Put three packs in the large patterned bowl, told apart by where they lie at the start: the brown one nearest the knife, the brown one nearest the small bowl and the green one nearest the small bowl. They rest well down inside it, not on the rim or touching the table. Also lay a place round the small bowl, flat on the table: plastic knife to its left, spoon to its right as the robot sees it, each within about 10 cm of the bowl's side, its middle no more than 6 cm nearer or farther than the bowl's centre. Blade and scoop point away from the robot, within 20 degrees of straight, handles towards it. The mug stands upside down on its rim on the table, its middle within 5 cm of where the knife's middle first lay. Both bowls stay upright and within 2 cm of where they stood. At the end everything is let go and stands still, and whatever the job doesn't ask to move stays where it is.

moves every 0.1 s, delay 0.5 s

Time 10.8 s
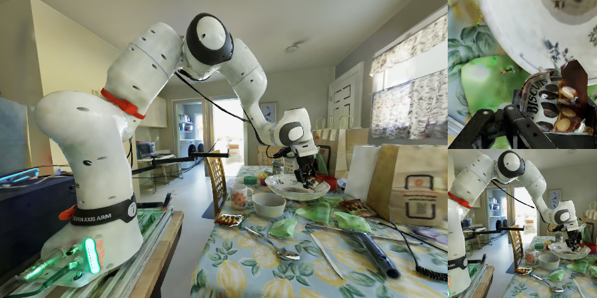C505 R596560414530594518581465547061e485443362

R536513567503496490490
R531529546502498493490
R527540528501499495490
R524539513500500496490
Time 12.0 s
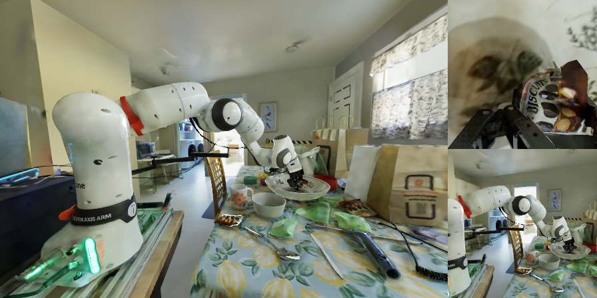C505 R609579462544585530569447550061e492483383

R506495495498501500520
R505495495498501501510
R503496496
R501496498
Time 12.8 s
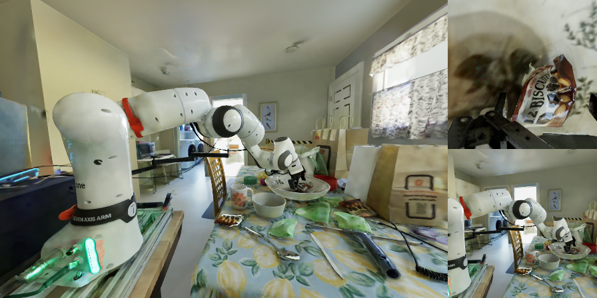C505 R613581462546583530567445550088e492489383

hold
hold
hold
hold
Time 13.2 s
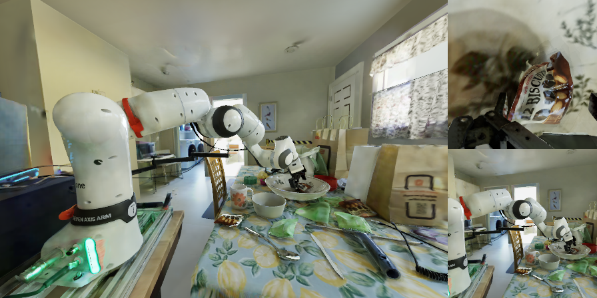C505 R613580462546584529568446550088e492489383

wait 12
R493486495
R487474491
R482461484499492499500
R479453478499485500500
R477460471498480500500
R477469465498479500500
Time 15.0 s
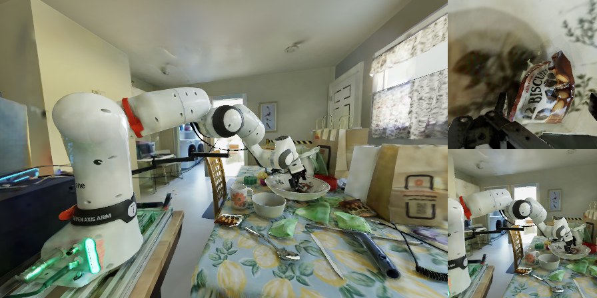C505 R613580462545584529568446550088e492487382

R474482456498474499467
R470492451497469499467
R466498440497464499470
R465500431497461499481
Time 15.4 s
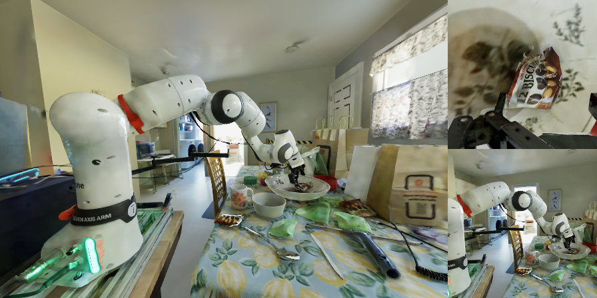C505 R610570459543585532564447555088e493476379

R463501424497460500491
R462501422496459500500
R462501422497459500500
R463501425497459500500
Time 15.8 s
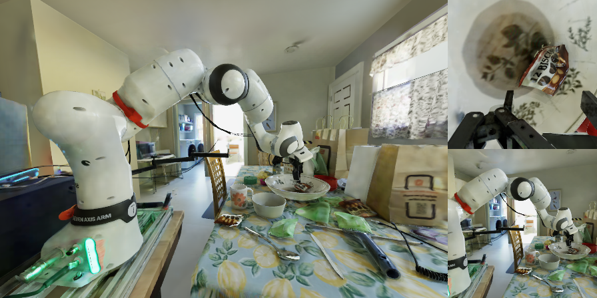C505 R604564450533586539551449569075e495463366

R465502426497460500500
R467502427497460499500
R469501427498460499500
R470501426498460500500
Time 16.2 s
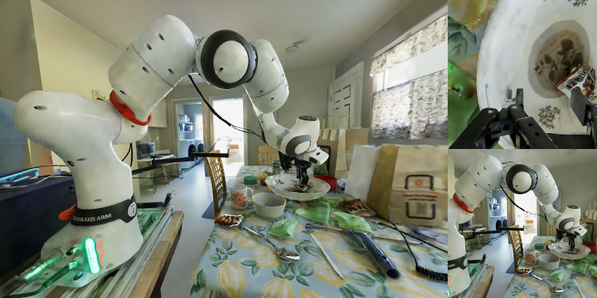C505 R591563428512587547514451586055e496455340

R474501431498463500500
R478501436499466500500
R484505447499471499500
R488509455499475499500
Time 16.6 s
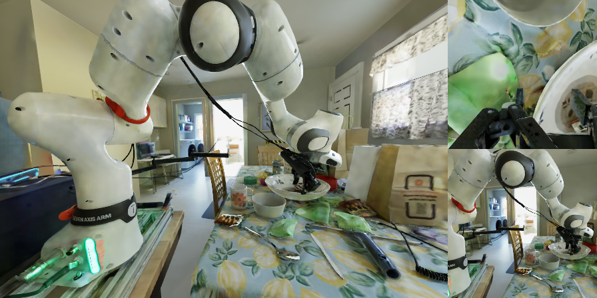C505 R580563409493589545481454587055e494452324

R492515463500477499500
R494520468500479499500
R499522475500485499500
R503522482501491500500
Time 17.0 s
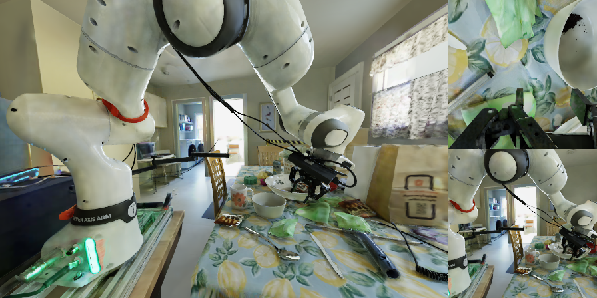C505 R568564386474590535445457571055e490450315

R507518488502497500500
R510513492
R512510494
R513508495
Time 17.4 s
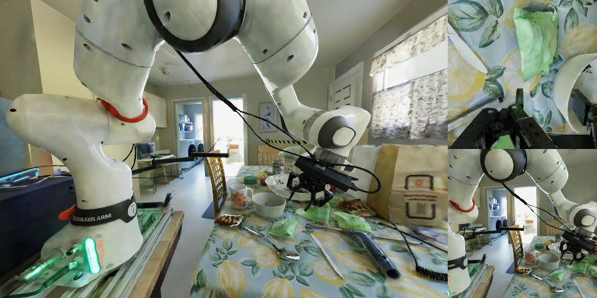C505 R562567376466591525429458556055e489450312

R513507495
R513506496
R512505499
R509503502
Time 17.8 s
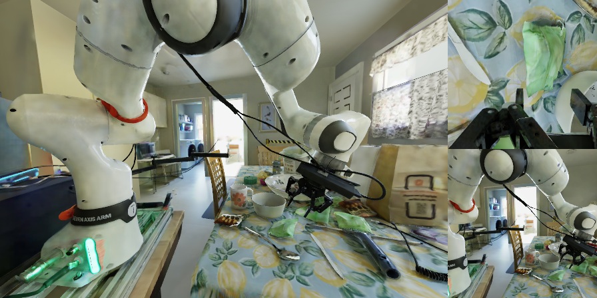C505 R560570373464591522425458552055e489451312

R505502505
R502500505
R500499503
R499498501
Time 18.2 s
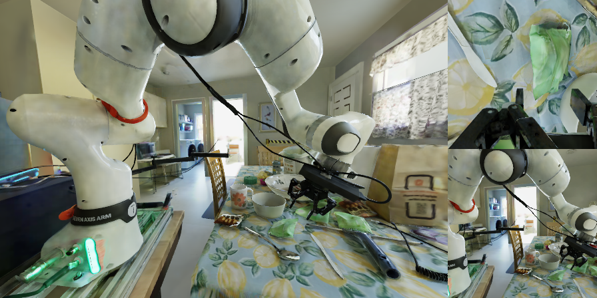C505 R562571371464591523426458552055e490452312

R499498499
R499498498
R499499498
R499499498
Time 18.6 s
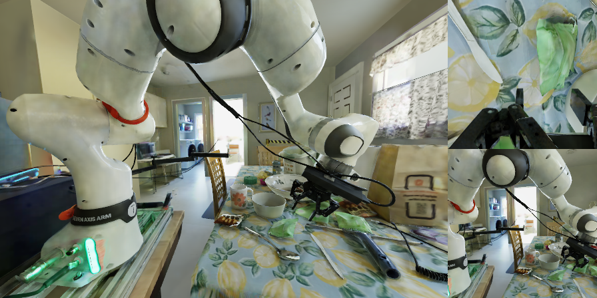C505 R564572372465591524426458552055e491454312

R499499499
R499498499
R499498499
R498498499
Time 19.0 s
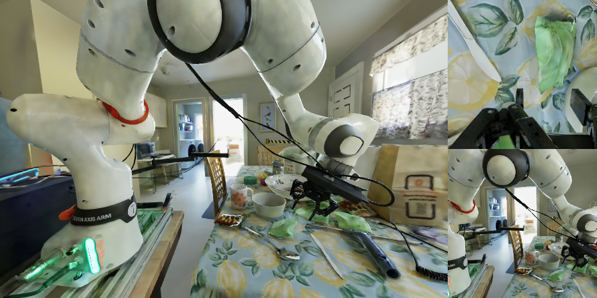C505 R564572373465590525426457552055e491454312

R498499499
R498499499
R497500499
R497500499
R498500499
R499500499
R499500500
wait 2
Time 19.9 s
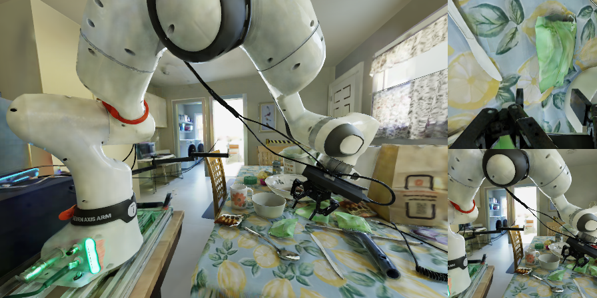C505 R564572372465590524426457552055e491454312

hold
hold
R496510503500499500487
R491520506500499500487
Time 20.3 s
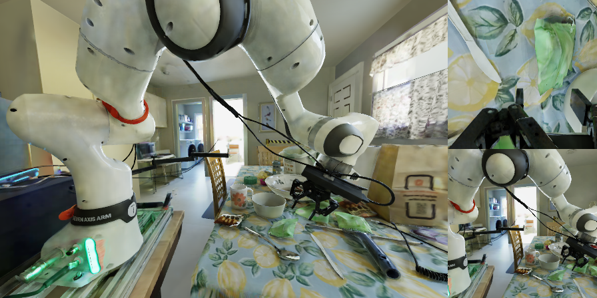C505 R563572372465590524426457552055e491453312

R488528508500499500489
R488532509
R491529509
R495526509
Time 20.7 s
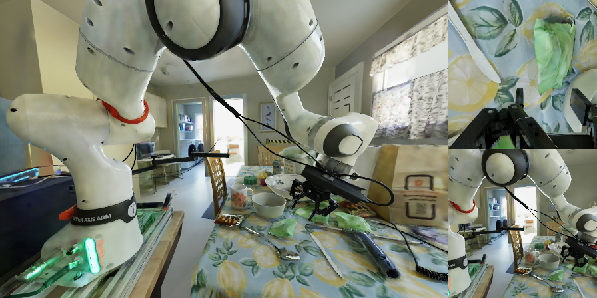C505 R563572372465590524426457552055e490453312

R498521508
R500518507
R502514505
R503511504
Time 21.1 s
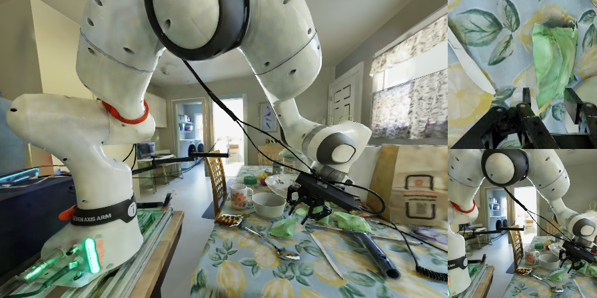C505 R560577373465590525426457552042e491454312

R504509504
R504508503
R504507504499499499460
R504506503499500500460
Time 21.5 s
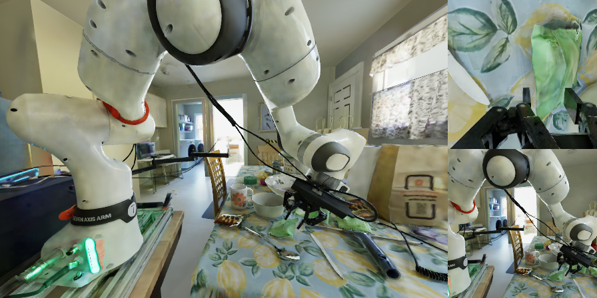C505 R557582375465590525426456551042e492455312

R504503502499501500461
R504502500499501500471
R503501500499501500472
R501502499499501501472
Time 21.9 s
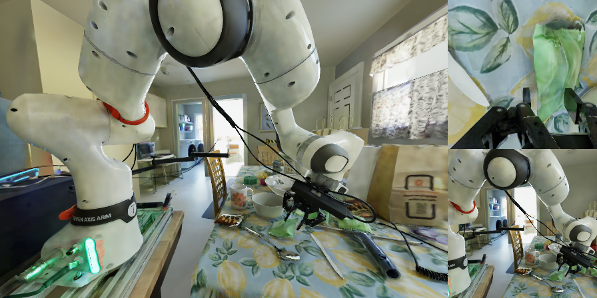C505 R557583375465590525425457551042e492456312

R500502499
R500502498
R499501498
R499501498
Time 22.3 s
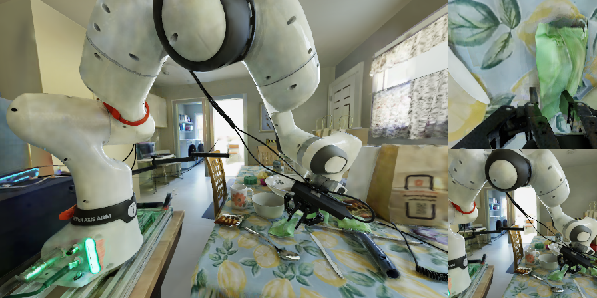C505 R558584376465591524425458551028e493457313

R499501498
R499501498
R499501498
hold
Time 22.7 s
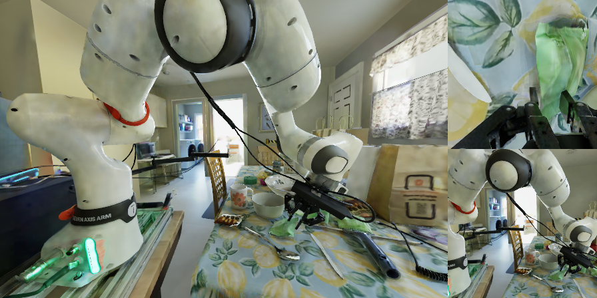C505 R558584376465591524425458552028e493457313

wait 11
R497487495
R494475491
R493456490
R493438491
R494420501502503499490
R493409510503507499490
R497418529502512499490
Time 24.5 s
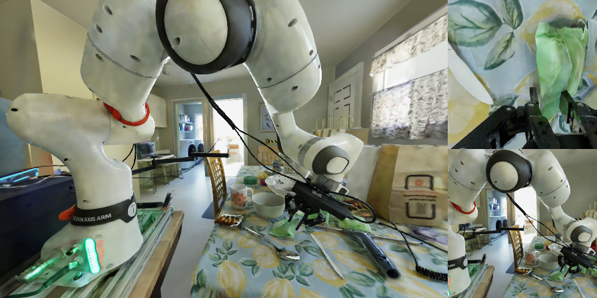C505 R558584375465591523426458552028e493457313

R501431543501516500490
R509453565501519501490
R515470580502521501490
R525481591502522500490
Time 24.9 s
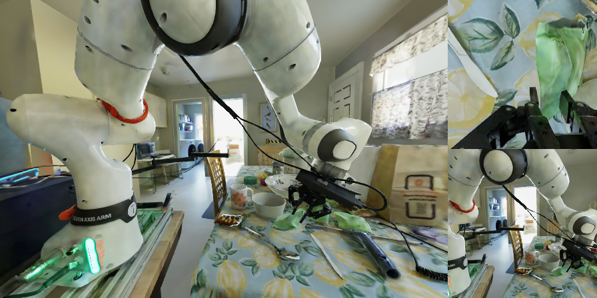C505 R560572371465591523427458554028e489451312

R533486596503523500490
R537489597504524500490
R540490596505524500490
R542490595505524500490
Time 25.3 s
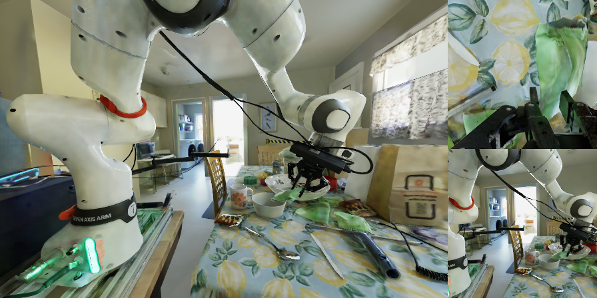C505 R562556379470591527434459563028e484442315

R543490595506524500490
R543491596506525500490
R543492596506525500490
R539507586506521500490
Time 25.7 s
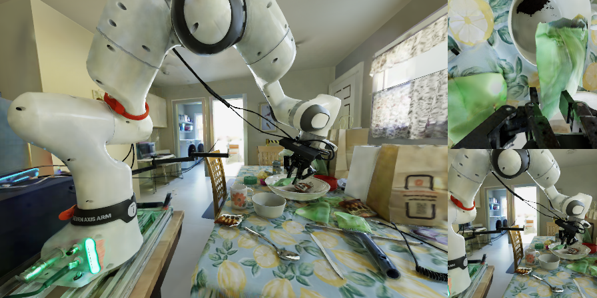C505 R569553403476592530448461576028e489444327

R535522575506517500490
R527538554507512500490
R522549536507508500490
R518546522506506501490
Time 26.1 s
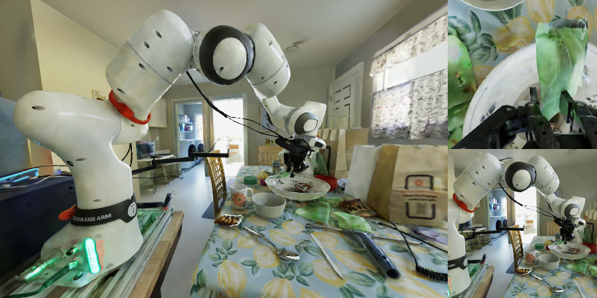C505 R579552428484593534465463586028e495452342

R515537515506504500490
R514524513506503499490
R511516513506502498490
R509505512505501498490
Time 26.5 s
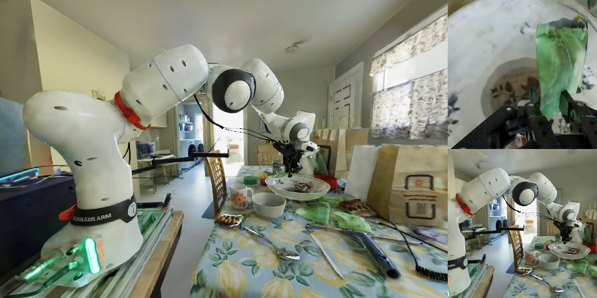C505 R586561450491593536479463591028e499467359

R505501512504501499490
R503499511504500499529
R502498511504500499529
R502497510504500499529
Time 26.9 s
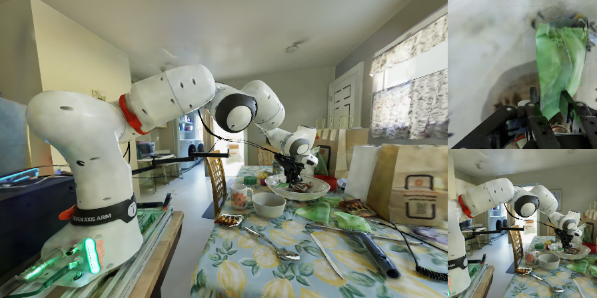C505 R588575452490592537483462591028e501478362

R502495510504500499520
R503493509504500499510
R503493507503501500500
R501495505503501500500
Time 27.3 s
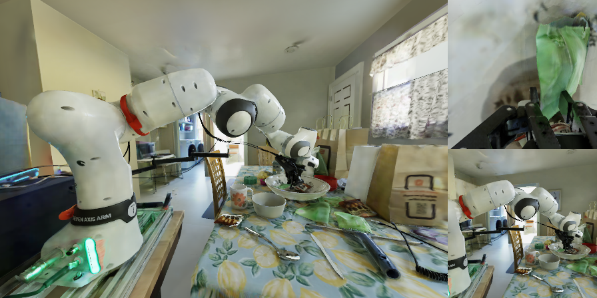C505 R590577452491592538484461591031e501481363

R500497504
R499499502
R498500501
hold
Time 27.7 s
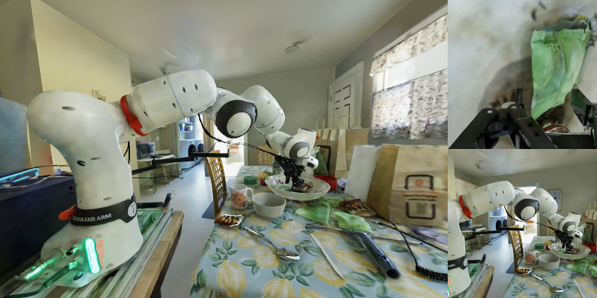C505 R590577454492592539483460590056e501481364

hold
hold
hold
hold
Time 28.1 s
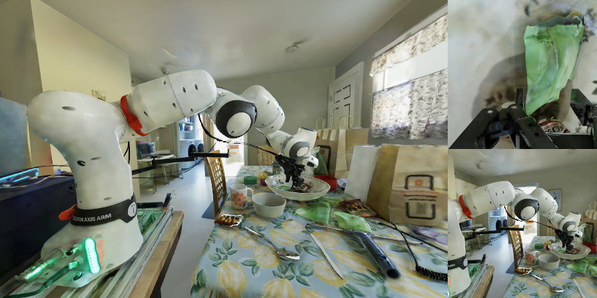C505 R591576455493591541483459589055e501481364

hold
hold
hold
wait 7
R500486493
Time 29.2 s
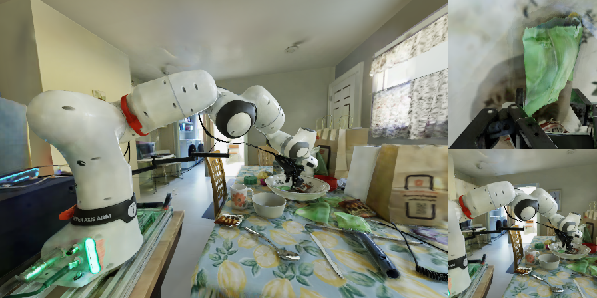C505 R591576455493591541484458589055e501481364

R500472487
R493464480498501501500
R484460475497502501500
R462468467495506502533
R444478459493510502533
R426489450491512503530
R413496442489513503520
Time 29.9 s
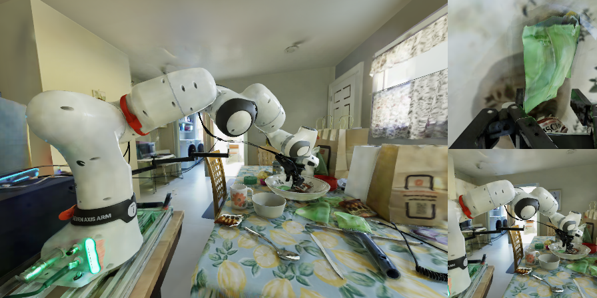C505 R591573454493590542484457589055e501478362

R401503436488513505510
R392510434487513506500
R389512433487514506500
R395507433488514504500
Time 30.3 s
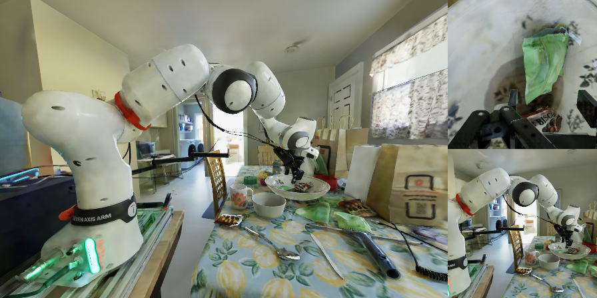C505 R587564448496591542488458590073e498463355

R408497434488515501500
R417490436489515500500
R421486440489516499500
R423485443490515498500
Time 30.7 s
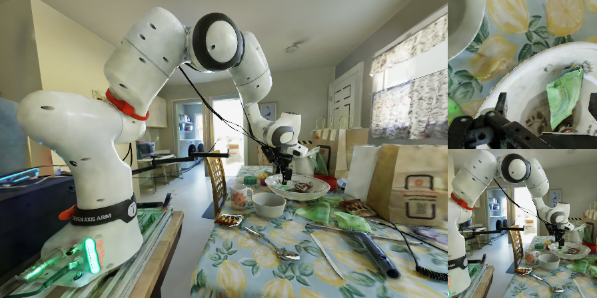C505 R570561436499593536497464593088e490445348

R424486445490515498500
R426486445490515498500
R430490446490515497500
R434494448490513496500
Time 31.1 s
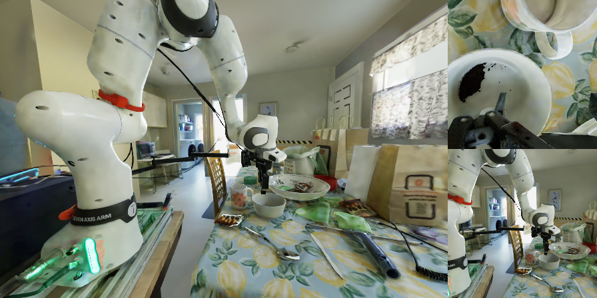C505 R538567416498597526512475596088e473427346

R448506458491510496500
R461517469492508496500
R480520487496506497500
R492521501499504498500
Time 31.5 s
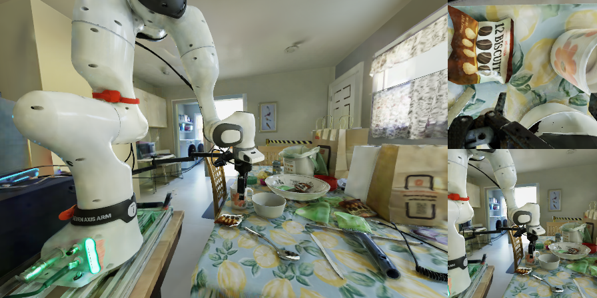C505 R514567401498598518526483595088e454416348

R502514510502503499500
R507509513503502500500
R508504515503502500500
R509500516
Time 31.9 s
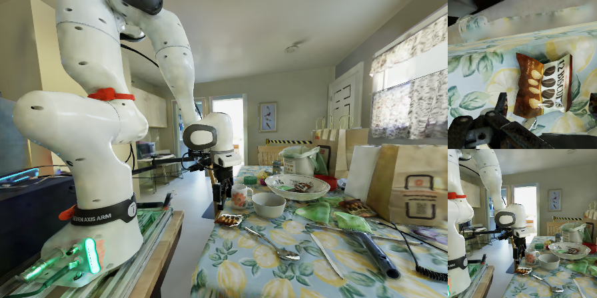C505 R496570385502600508536492593088e440412351

R511498516
R512497516
R512497515
R510498513
